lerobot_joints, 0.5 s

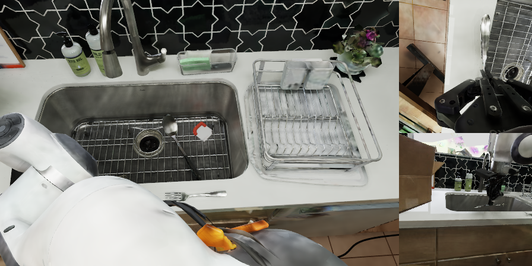R joints 44 0 -42 -128 -6 132 133, 547 -1 59, 8 -8 -99, 78 -62 11, 4. Camera 154 -13 741, 33 -40 -86, -76 -65 1
{"j1.pos": 43.7, "j2.pos": 0.2, "j3.pos": -42.3, "j4.pos": -127.6, "j5.pos": -5.6, "j6.pos": 131.9, "j7.pos": 132.9, "grip.pos": 5}

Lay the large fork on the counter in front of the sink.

{"j1.pos": 43.7, "j2.pos": -4.0, "j3.pos": -40.8, "j4.pos": -133.8, "j5.pos": -9.6, "j6.pos": 134.1, "j7.pos": 144.1, "grip.pos": 0}
